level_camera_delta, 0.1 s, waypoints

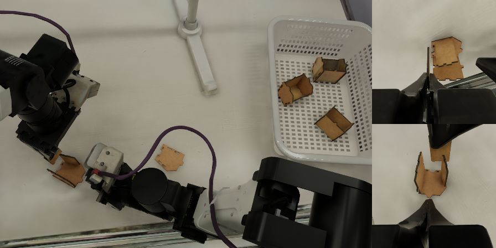R -134 671 140, -90 28 33, 35 2 94, 0. L -210 643 189, 1 100 1, 90 0 -44, 2. Camera 719, 8 93 37, 100 -9 0

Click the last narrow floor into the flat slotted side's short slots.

R481496510505502508500 L495504492498501502498
